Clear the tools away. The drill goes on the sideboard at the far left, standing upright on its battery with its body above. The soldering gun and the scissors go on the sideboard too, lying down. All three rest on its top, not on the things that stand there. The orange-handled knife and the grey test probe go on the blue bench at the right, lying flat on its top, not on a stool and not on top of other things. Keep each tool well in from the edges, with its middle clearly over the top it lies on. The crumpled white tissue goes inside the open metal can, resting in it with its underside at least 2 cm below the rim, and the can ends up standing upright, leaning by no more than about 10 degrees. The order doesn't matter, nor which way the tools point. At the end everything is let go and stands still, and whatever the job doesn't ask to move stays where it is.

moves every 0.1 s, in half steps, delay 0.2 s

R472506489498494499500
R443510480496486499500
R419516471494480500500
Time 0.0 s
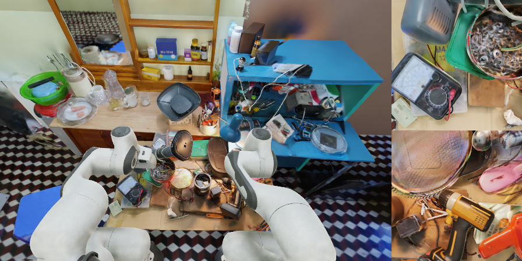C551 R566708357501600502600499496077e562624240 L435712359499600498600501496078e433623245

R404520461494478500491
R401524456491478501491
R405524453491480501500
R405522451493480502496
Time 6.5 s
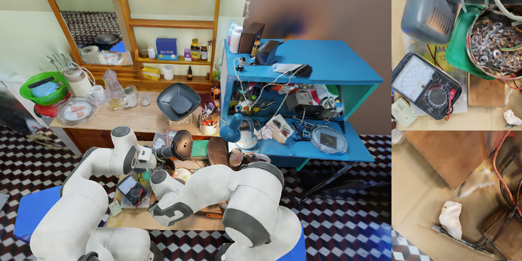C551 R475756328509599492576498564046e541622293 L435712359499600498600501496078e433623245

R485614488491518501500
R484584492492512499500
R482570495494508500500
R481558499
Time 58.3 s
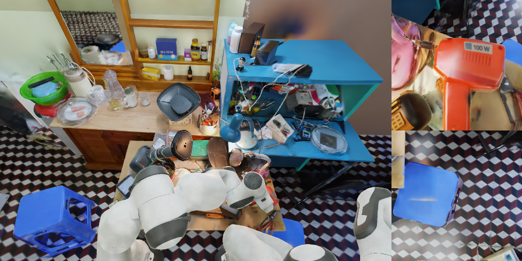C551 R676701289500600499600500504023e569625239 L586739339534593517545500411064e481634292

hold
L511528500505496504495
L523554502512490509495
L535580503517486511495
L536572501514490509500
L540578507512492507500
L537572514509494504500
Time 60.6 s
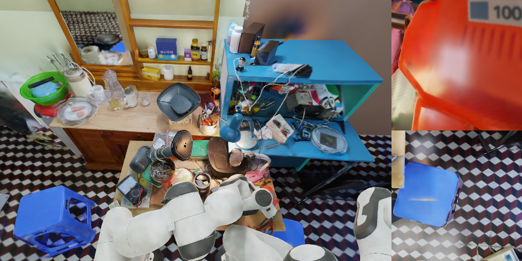C551 R676701289500600499600500505023e569625239 L595767343524592531552515416056e500654288

L501502509
L502502507
L503502503
L503502503
hold
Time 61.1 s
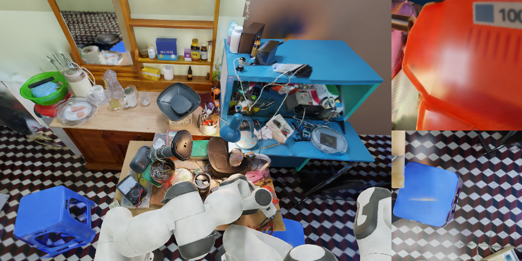C551 R676701289500600499600500505023e569625239 L595767344524592531553514416056e500654289

hold
hold
hold
hold
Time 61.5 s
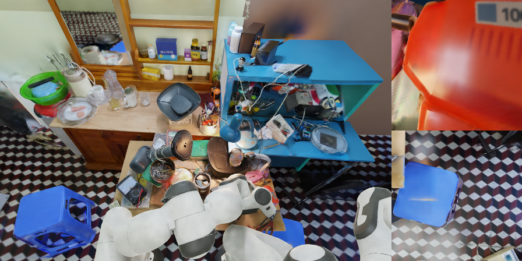C551 R676701289500600499600500505023e569625239 L596767344525592531553514417056e500654289

hold
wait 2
L499500497500502500496
hold
L499500497500502500491
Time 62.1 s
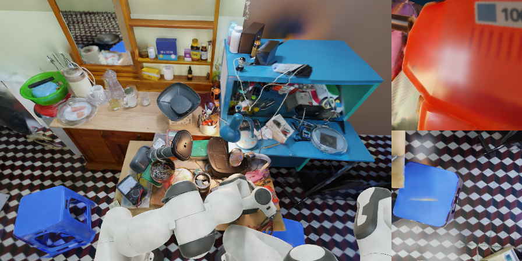C551 R676701289500600499600500505023e569625239 L596767344525592531553513416056e500654289

hold
L498498499500500500493
L499498497
L498498499500500500492
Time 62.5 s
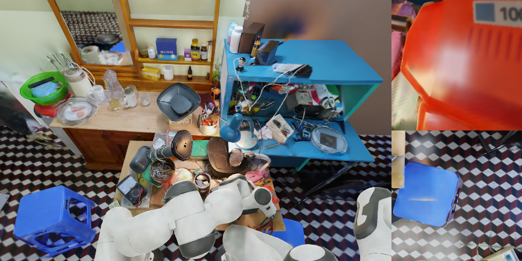C551 R676701289500600499600500505023e569625239 L596767344525592531553514416045e501654289

L499498497500500500493
L499498497500500500460
L498498499500500500460
L498498499500500500460
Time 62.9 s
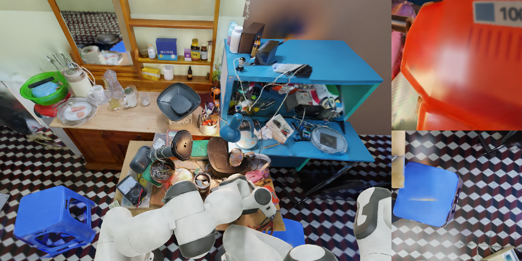C551 R676701289500600499600500505023e569625239 L596767344525592531553514416045e501654289

hold
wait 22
L492452488
L487406478
L475364469
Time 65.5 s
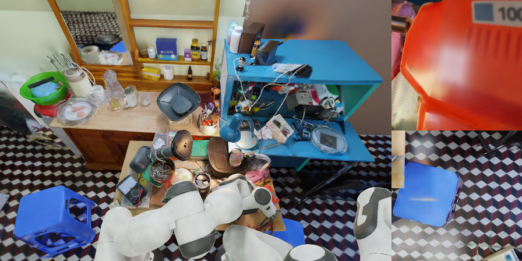C551 R676701289500600499600500505023e569625239 L596767344525592530553513416044e499652289

L469330463
L474358473
L454364470498500499490
L434376466496498500490
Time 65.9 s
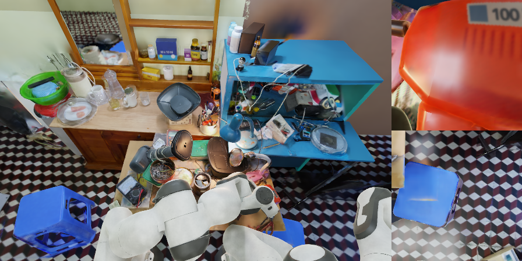C551 R676701289500600499600500505023e569625239 L593751339524592529553513416043e492643286

L408382461493494502490
L389378454489492500490
L375378446487490499490
L368380448486490497490
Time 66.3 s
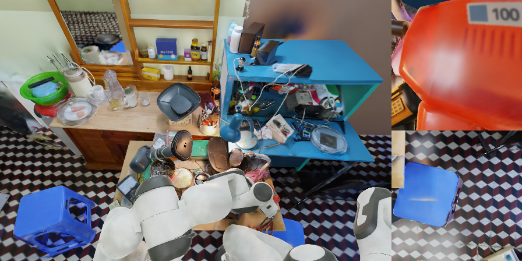C551 R676701289500600499600500505023e569625239 L582738334522594526554510416043e477631284

L379392463488490498490
L393404476491492496490
L408412489493492495490
L439430496496492494490
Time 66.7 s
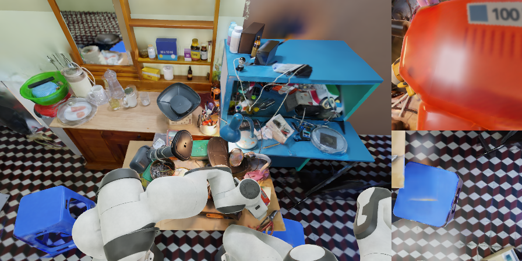C551 R676701289500600499600500505023e569625239 L563725327520596519557504418043e457621284

L443432504498490495490
L441430514500490496490
L434424522500488496490
L446428524500490494490
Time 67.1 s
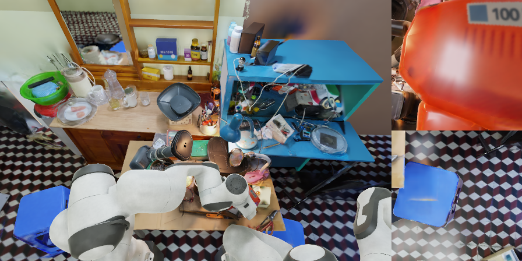C551 R676701289500600499600500505023e569625239 L551720325518597515558501419043e441618285

L440426533503486493490
L436424538505482493490
L428424543507480494490
L445430539507482494490
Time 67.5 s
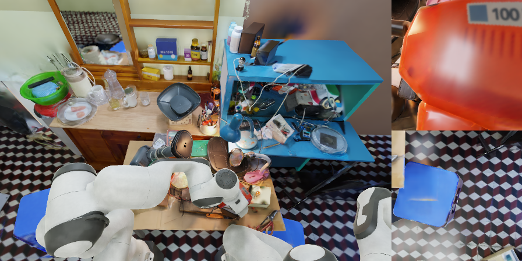C551 R676701289500600499600500505023e569625239 L541715326517598513562500421043e429617286

L443428543507482492490
L440428546507480492490
L433426552507478494490
L446430546508482495490
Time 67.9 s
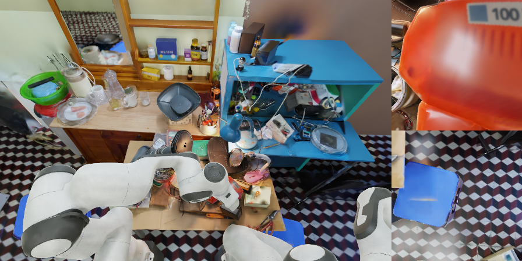C551 R676701289500600499600500505023e569625239 L531710330516598514567499426043e418619285

L443428549509482493490
L441428554509482493490
L432428560508480495490
L445434554508482495490
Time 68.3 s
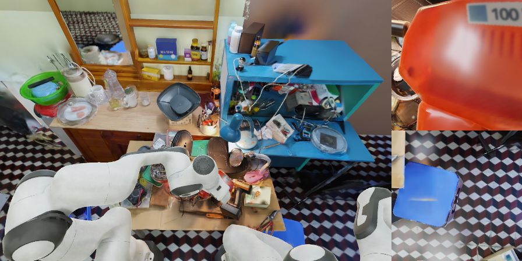C551 R676701289500600499600500505023e569625239 L521706335516598514572499430043e408621283

L442432557511482494490
L439430560511482494490
L429428567510482495490
L443434560508484495490
